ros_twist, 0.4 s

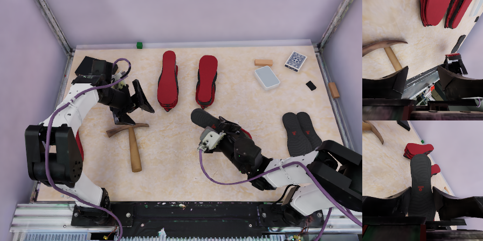R 273 -70 121, 81 56 -17, 52 -54 66, 64. L 311 185 140, 22 -54 -81, 19 -79 58, 87. Camera -165 15 956, 49 3 -87, 1 -100 -3

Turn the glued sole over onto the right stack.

right_twist: {linear: {x: -0.006, y: -0.010, z: 0.039}, angular: {x: -0.33, y: -0.68, z: 0.72}}
right_gripper: {position: 0.030}
left_twist: {linear: {x: 0.010, y: -0.119, z: 0.063}, angular: {x: -1.01, y: -0.09, z: -0.22}}
left_gripper: {position: 0.088}
